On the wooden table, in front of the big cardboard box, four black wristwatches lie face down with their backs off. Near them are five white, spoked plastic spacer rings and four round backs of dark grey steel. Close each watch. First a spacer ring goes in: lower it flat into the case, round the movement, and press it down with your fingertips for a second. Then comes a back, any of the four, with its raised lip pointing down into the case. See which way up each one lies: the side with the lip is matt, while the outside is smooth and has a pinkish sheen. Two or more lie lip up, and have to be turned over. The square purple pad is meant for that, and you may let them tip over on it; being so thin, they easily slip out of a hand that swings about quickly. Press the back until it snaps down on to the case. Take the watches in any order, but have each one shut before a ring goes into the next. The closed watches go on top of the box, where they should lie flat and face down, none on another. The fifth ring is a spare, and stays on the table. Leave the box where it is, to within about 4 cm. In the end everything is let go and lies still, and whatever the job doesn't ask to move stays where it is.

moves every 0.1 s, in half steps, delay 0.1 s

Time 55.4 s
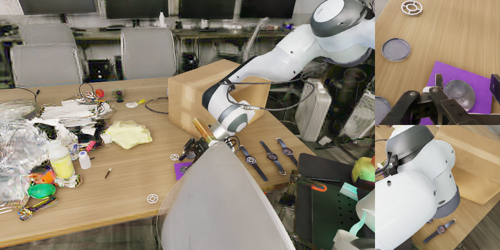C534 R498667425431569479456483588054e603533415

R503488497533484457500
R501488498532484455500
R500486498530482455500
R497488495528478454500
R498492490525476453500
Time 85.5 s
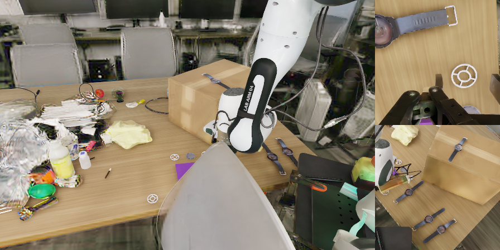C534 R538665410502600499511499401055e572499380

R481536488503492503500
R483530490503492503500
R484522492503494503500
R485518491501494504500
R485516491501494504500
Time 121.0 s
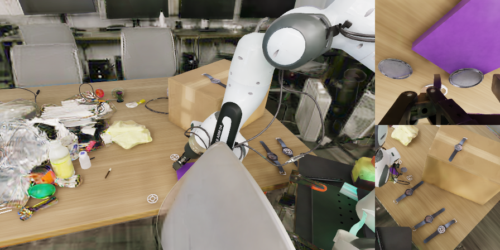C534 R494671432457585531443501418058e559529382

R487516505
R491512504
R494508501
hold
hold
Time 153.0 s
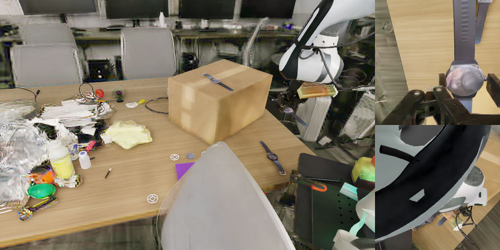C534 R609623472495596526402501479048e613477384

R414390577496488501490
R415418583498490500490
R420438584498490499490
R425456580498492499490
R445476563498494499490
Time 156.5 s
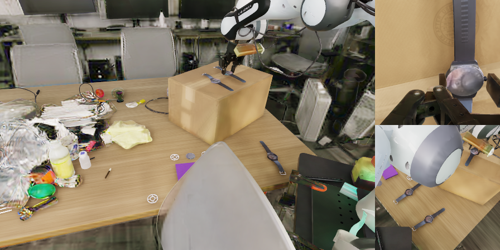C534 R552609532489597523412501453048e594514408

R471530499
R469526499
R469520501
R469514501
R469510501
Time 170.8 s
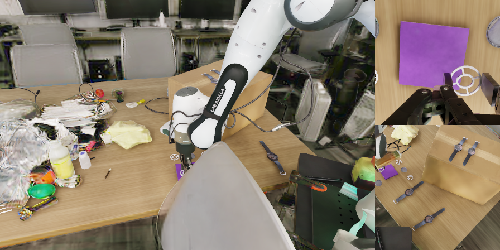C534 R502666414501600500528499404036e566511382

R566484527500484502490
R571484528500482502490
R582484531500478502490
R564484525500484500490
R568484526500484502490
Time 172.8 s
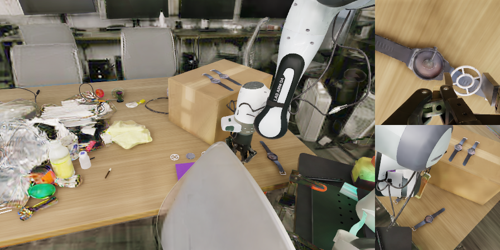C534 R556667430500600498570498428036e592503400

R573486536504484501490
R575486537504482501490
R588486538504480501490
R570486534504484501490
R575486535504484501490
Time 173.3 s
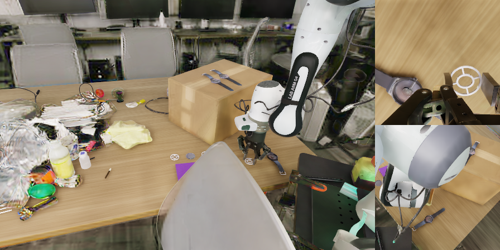C534 R570667434500600498578498437036e601502404

R577486537502482501490
R584486539502480500490
R571486536504484499490
R561486532504488501490
R550488527502488501490
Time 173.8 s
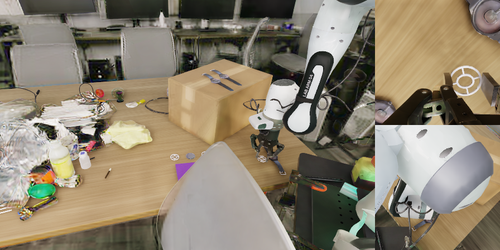C534 R584668439500600498584499446036e610502406

R546488526502488500490
R542488527502490500490
R537488524502492500490
R530488523502494500490
R528490520
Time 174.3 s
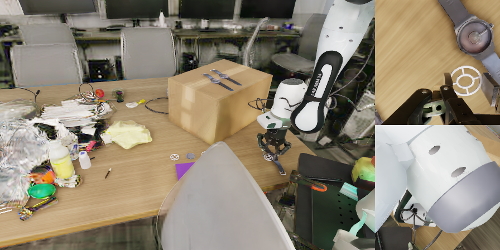C534 R591667441500600498588500452036e616502408

R526490520504496499490
R526490520
R528490520503496497490
R524490521
R521490519
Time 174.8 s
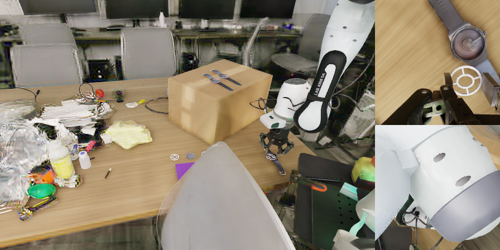C534 R594667441499600498589500455036e619502408

R517490518
R515490519
R515490519
R515490519
R514492517
R512494514
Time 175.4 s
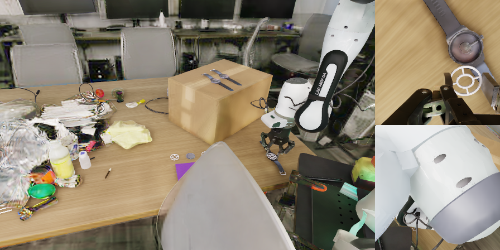C534 R595667442500600499590500455036e619502408

R506496509
R501500504
hold
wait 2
R508510515
R513518528
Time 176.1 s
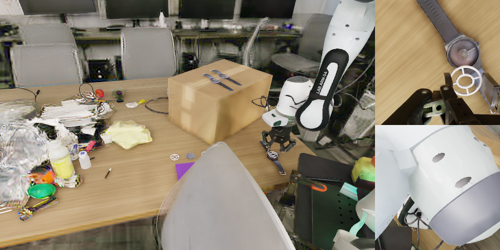C534 R597666444500600500589500455036e619501407

R515522535
R511528534
R505530528
R501530520
R495528514
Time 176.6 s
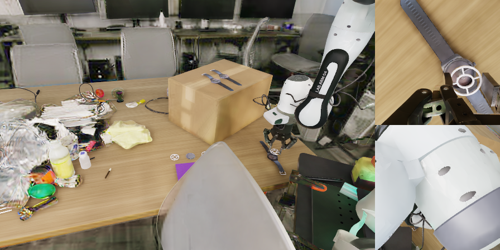C534 R601667450502600501590499456036e622502409

R490528502
R488530495
R487528491
R487526489
R487522489
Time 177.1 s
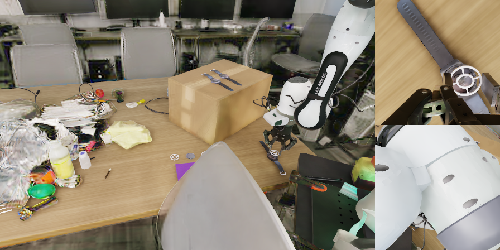C534 R601669450502600500590498456036e623505410

R485520491
R486516495
R487516497
R489514497
R489514497
R489514497
R489514499
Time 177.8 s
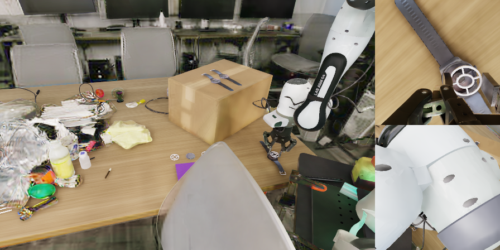C534 R601670449502600499590498456036e623506410

R492510500
R495506503
R497502503
hold
hold
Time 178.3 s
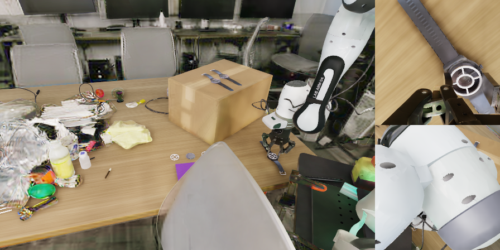C534 R600672449501600500590499456036e622507411

hold
R500498502
R500500502
hold
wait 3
R502500500498500500514
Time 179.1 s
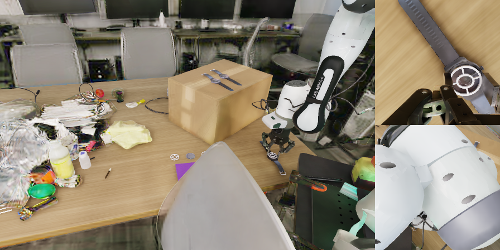C534 R600672450500600500589500455036e622507411

R502500500498500500509
R501496498498498500509
R501490498
R501480498
R501468498
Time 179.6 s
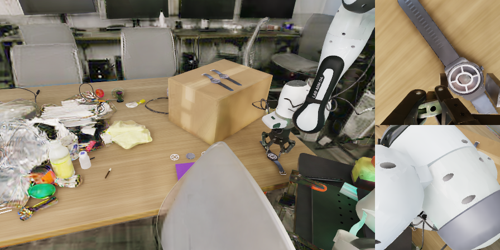C534 R599672450500600500589500455045e622507411

R504470499498498500460
R508472498498498499460
R511478495498498499463
R510486491497498497471
R508496492497498497480
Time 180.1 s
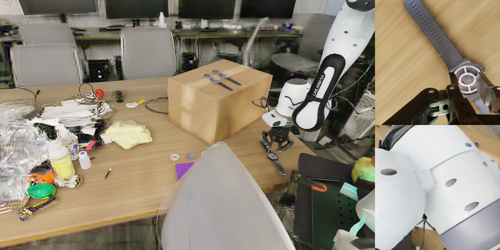C534 R599671451499600500589501455021e624507411

R507504494497498497488
R505504495
R505510497
R505516497
R506514499
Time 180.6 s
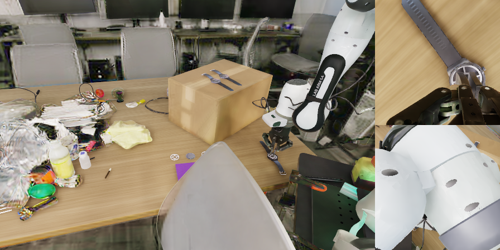C534 R599671450499600500589501455005e624507411

R506516501
R504518501
R504516501
R504516501
R504518501
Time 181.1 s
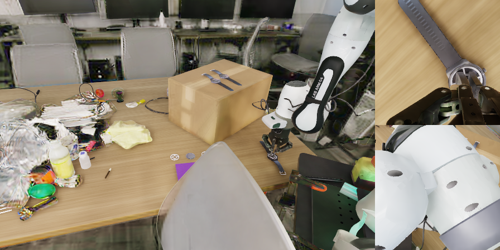C534 R599673450499600499589500455005e624508412

R504518501
R504518501
R504518501
R504518501
R504518501
R504520501
R504520501
R504520501
R504520501
R504520501
R504520501
R504520501
R504520501
R504520501
R504520501
R504520501
R504520501
R504520501
R504520501
R504520501
R502506501
R502494501
R502482501
R502470501
R495450495500498498540
R487432489500500498540
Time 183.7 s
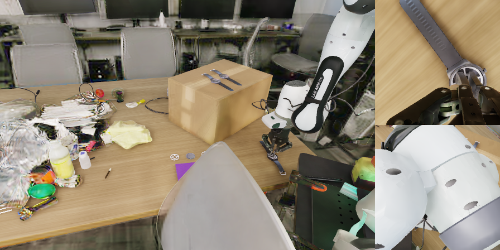C534 R599672451499600500589501455006e623508411

R466436471500504498540
R447446453497508497540
R441460444497510497533
R429472439497512495525
R426478440499512496517
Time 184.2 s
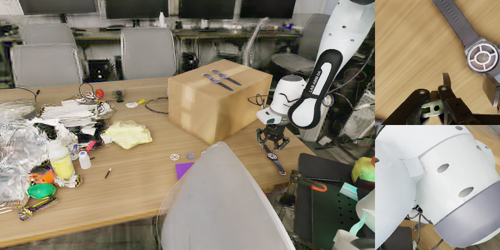C534 R590666447498600500588502452044e619503408

R428480442499514496509
R427480446501514496500
R427480448501516498500
R428480450501516498500
R452480464501512498500
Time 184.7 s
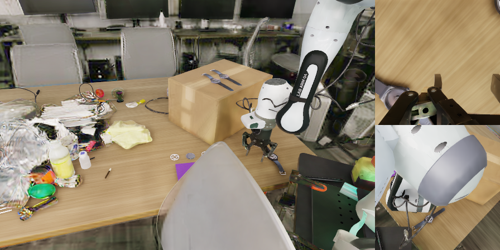C534 R573667437500600498584500445057e606502405

R452480464502512500500
R450480463504512499500
R440482457504514499500
R428482452501514498500
R422482449501514498500
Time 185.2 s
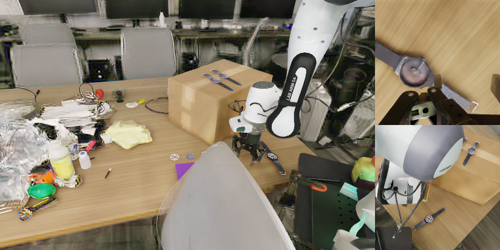C534 R561667430500600499579500439057e595502401

R422484451501514498500
R449484469501510498500
R448486472501510498500
R445488470501512498500
R433490463501514496500
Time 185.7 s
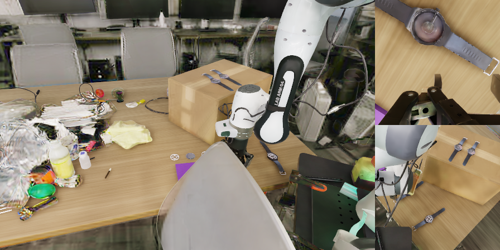C534 R547666421498600499575500434057e586502395

R423492455501514496500
R416494451501514496500
R416496451501514496500
R419500454501516496500
R421506456499516494500
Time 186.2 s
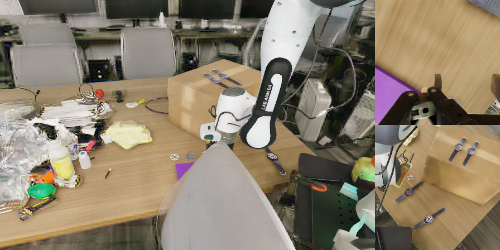C534 R532665413498600500569501428057e578502389

R426508460499514494500
R443508471499510496500
R460522481499508496500
R476532487499506496500
R484538492499506496500
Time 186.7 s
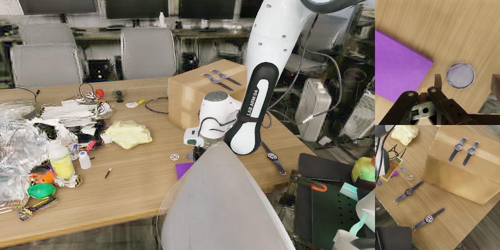C534 R519666406498600499564501423057e572504384

R486538493
R486534495
R489528499
R494524499
R497522503
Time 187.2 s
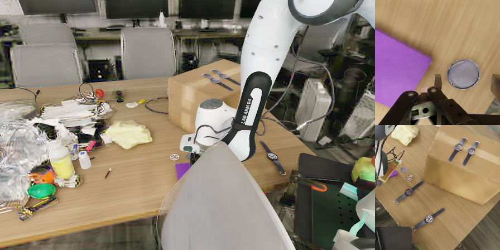C534 R517672404499600498563499422057e569510385

R499522504
R499520504
R499514504
R499508502
R499504502
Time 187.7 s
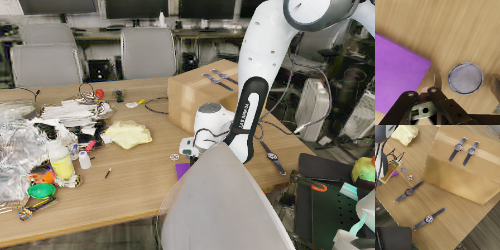C534 R517675404500600498563499422057e567512385

hold
hold
hold
hold
hold
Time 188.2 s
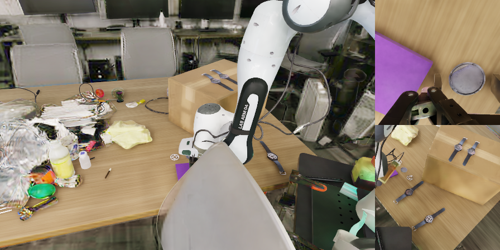C534 R517675404500600499562499422057e567513385

hold
R500500500500500500460
R500500500500500500460
R500500500500500500460
R500500500500500500460
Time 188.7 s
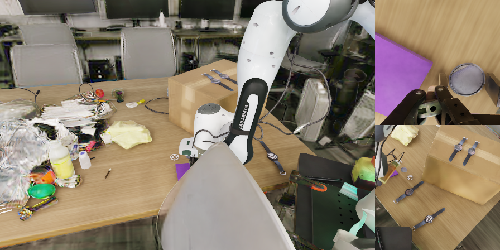C534 R517675405500600499562499422042e566513385

R501502498500500500461
R501502498500500500461
R501490498500500500461
R501476498
R499452502
R497428505
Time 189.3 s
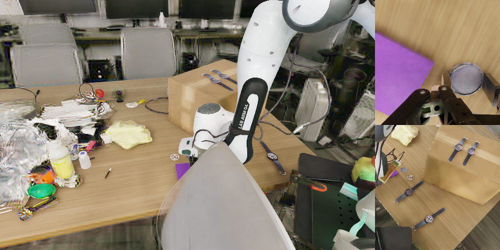C534 R517675405500600499562500422039e567512384

R489424513500514498490
R488428519499528496490
R489444523497542497490
R486460526497548497490
R482474527495550495490
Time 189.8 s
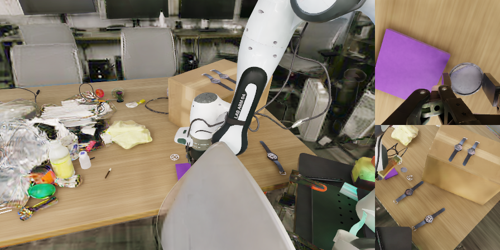C534 R512667409498600501550502414039e568508383

R478482528495552495490
R472488529495552495490
R470492530497554497490
R468498530497554497490
R468502530497554497490
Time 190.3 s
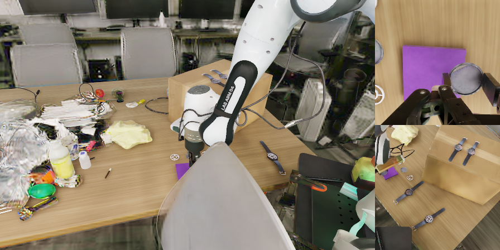C534 R508664416498600501519501402039e568508383

R469504532497552495490
R470504536497552495490
R470502536497552495490
R470502536497552495490
R470502536497554495490
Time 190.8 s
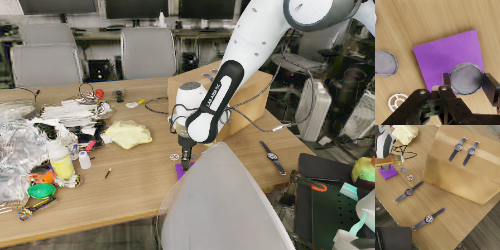C534 R501665422498600500485500401039e565512382

R470502536497554497490
R470506536497554497490
R471510534497552495490
R476520529497540495490
R482528521497528495490
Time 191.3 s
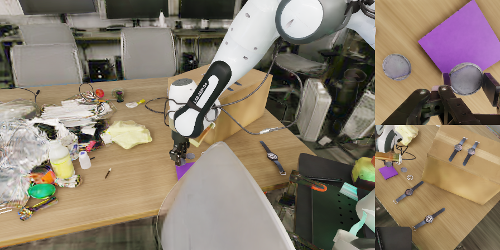C534 R496665429498600501453500412039e562517382

R489530513497518495490
R494530510497512495490
R496524507495510495490
R498520507495508497490
R499514504495506497490
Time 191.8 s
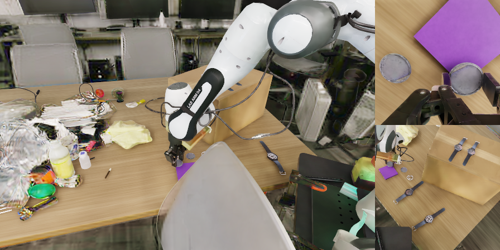C534 R493670432498600501444500417039e560523382

R502514501495504495490
R504514501495502495490
R506510499495502495490
R508506498497502497490
R508502498495502497490
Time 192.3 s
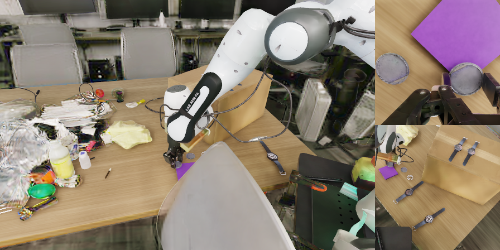C534 R492672432498600501442500418039e560526382

R508500498
R508500498
R508500498
R508500498
R506498501
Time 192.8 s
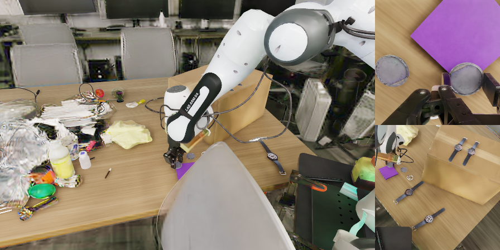C534 R492673432499600501442500419039e560527382

R504498501
hold
hold
hold
hold
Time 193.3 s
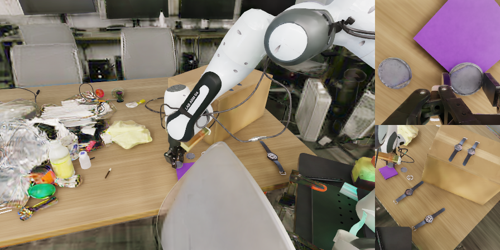C534 R493673432500600500441500419039e560527383

R497500497
R497500497
R497500497
hold
hold
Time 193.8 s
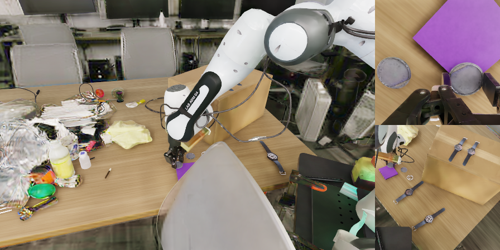C534 R493673432500600499442499419039e560527383

hold
hold
R500500500500500500519
R500500500502500500519
R500500500502500500519
R500500500502500500514
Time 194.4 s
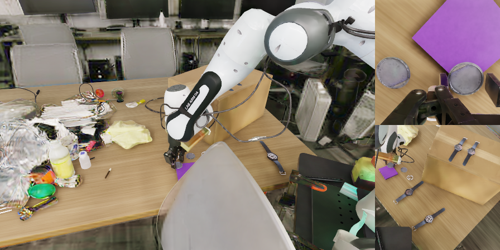C534 R493673432500600499442499419049e560526383

R500486500502500501505
R500474500505500503500
R499472502514500517500
R497474503524500529500
R505480497530500538500
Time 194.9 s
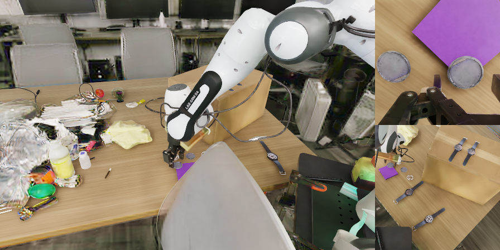C534 R491671434495600502442499419058e560526383

R514484488530500540500
R517484486531500542500
R515482486531502542500
R511482487531502542500
R507488488530502540500
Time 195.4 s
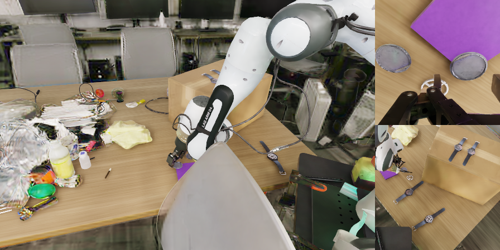C534 R490671435469593522442500418058e560525382

R507500488521502528500
R505510488512502516500
R502510491506502509500
R499508496503502505500
R495506497503502505500
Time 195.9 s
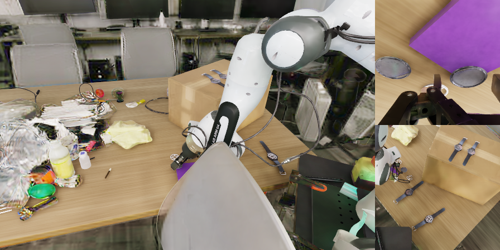C534 R492673433458585530442500418058e559530382

R495504497
R494502499503502505500
R494500499
R494498499
R494496499
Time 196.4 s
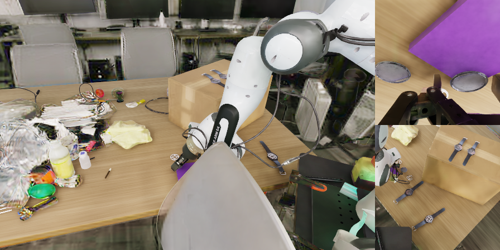C534 R492674433458585530442500418058e559531383

R494496499
R495498497
hold
hold
hold
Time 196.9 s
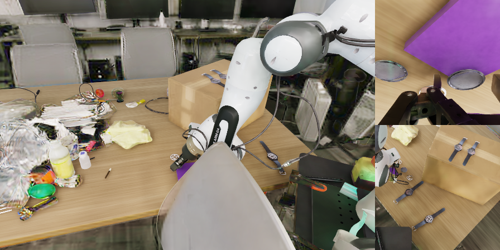C534 R491674433456584531442500419058e558532382

R503498503
R503498503
hold
hold
hold
